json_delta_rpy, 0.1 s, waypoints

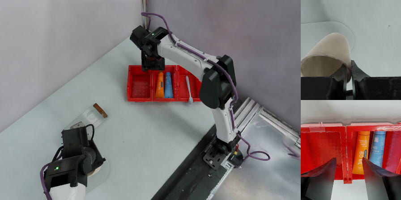R 457 -339 112, 24 -29 -93, -72 -69 3, 48. L 332 98 124, 32 -7 -95, -26 -97 -2, 6. Camera 153 -18 764, 29 -28 -91, -72 -70 -1

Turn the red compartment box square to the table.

{"right": {"position": {"x": 2.2, "y": 5.6, "z": -40.7}, "rotation": {"roll": 0.2, "pitch": -1.4, "yaw": -0.3}}, "left": {"position": {"x": -1.9, "y": 3.2, "z": -26.3}, "rotation": {"roll": 2.9, "pitch": 4.7, "yaw": 0.6}, "grip": 0.00}}
